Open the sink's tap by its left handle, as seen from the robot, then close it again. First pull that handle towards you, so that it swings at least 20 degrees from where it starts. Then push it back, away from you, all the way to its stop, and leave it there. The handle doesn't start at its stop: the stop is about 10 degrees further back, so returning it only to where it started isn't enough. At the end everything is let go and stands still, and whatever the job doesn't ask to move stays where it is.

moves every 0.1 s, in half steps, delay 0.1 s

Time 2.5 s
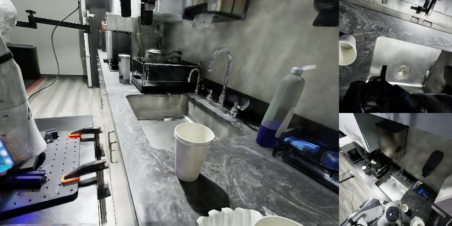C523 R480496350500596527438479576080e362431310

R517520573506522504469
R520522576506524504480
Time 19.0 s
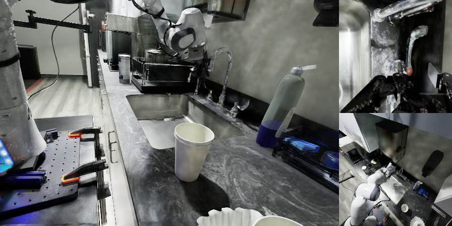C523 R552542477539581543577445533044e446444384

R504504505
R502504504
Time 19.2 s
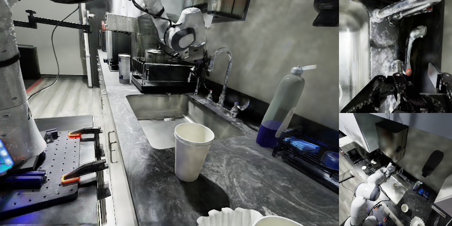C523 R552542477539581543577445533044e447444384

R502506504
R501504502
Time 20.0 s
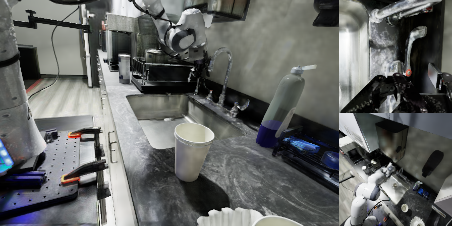C523 R553543478539581543577445533044e447445384

hold
hold
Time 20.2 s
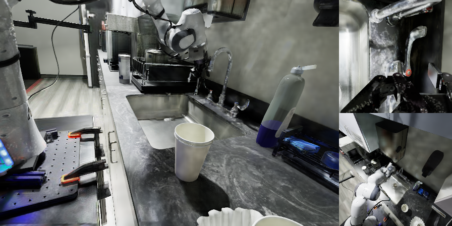C523 R553543478539581543577445533044e447445384

hold
hold
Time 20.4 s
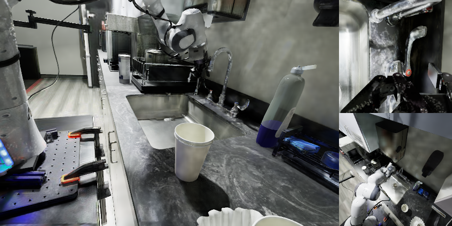C523 R553543478539581543577445533044e447445384

hold
hold
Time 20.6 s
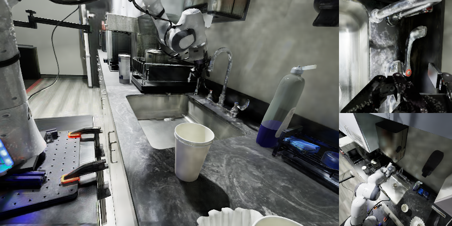C523 R553543478539581543577445533044e447445384

hold
hold
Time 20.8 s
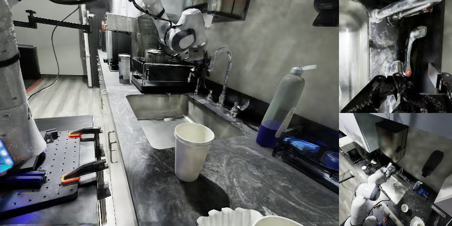C523 R553543478539581543577445533044e447445384

done
